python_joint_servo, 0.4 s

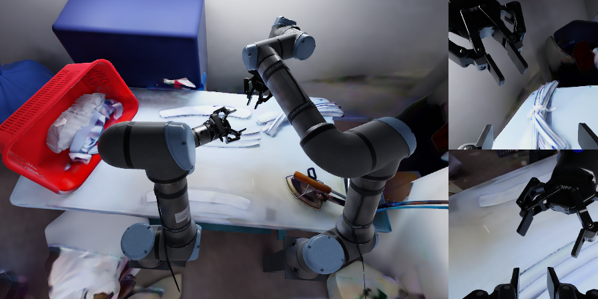R joints -64 -117 -62 -112 116 -131, 539 -59 292, -48 25 -84, 47 88 0, 31. L joints -86 -114 -136 52 33 35, 499 -17 236, 57 -81 -17, -80 -49 -34, 87. Camera -90 32 1072, 47 1 -88, 6 -100 2
right.servo_j([-1.112, -2.047, -1.082, -1.947, 2.026, -2.282])
right.gripper.move(0.031)
left.servo_j([-1.509, -1.995, -2.372, 0.903, 0.571, 0.618])
left.gripper.move(0.087)

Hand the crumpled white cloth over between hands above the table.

right.servo_j([-1.178, -2.015, -1.168, -1.867, 1.994, -2.281])
right.gripper.move(0.032)
left.servo_j([-1.509, -1.994, -2.373, 0.902, 0.569, 0.620])
